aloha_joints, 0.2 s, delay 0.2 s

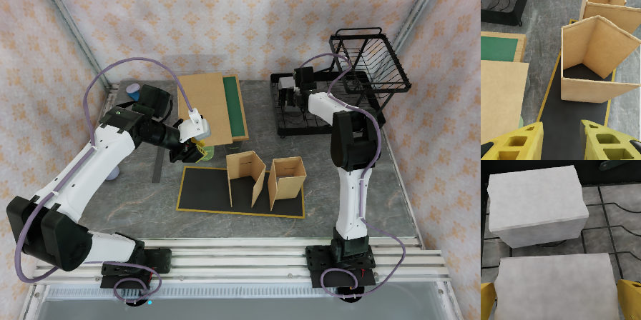R joints 8 129 97 -14 9 8, 585 -236 77, 69 -4 -72, -6 -100 1, 95. L joints -19 80 73 -55 36 48, 261 95 231, 13 -69 -72, -98 -19 1, 30. Camera -131 -2 854, 49 -1 -87, -2 -100 0
[-0.329, 1.398, 1.275, -0.969, 0.635, 0.840, 0.31, 0.147, 2.248, 1.685, -0.249, 0.156, 0.143, 0.99]

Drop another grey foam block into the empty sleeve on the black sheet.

[-0.329, 1.398, 1.275, -0.969, 0.638, 0.841, 0.32, 0.147, 2.248, 1.685, -0.249, 0.156, 0.142, 0.91]
